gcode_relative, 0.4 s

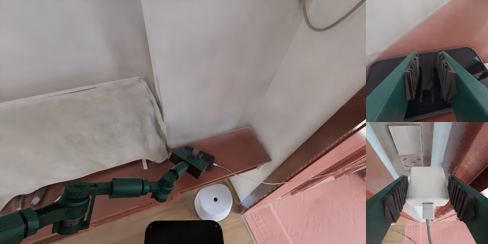R 427 -824 433, 83 17 -53, 21 -98 1, 49. L 468 -79 37, 64 -43 -63, -57 -82 -2, 23. Base. Camera 63 -3 832, 61 0 -79, -1 -100 -1

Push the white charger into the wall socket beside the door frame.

T1 G91 G1 X9.8 Y1.6 Z-0.3 A-0.1 B0.1 C-0.1 S7.0
T2 G91 G1 X0.0 Y0.0 Z0.0 A0.0 B0.0 C0.0 S21.4
